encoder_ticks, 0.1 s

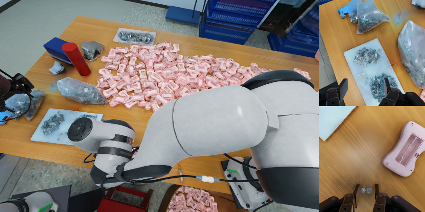R joints 69 40 5 -98 -4 137 42, 196 162 18, 0 -1 -100, 55 -84 1, 29. L joints -79 -62 48 -151 55 92 -109, 358 418 279, 17 20 -97, 77 -64 0, 67. Camera 64 4 710, 46 -15 -88, -16 -98 9
2830,2508,2100,930,2007,3610,2523,29,1150,1338,2594,333,2674,3093,812,67

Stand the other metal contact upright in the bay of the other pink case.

2831,2513,2097,931,2002,3624,2522,29,1150,1338,2594,333,2674,3093,812,66
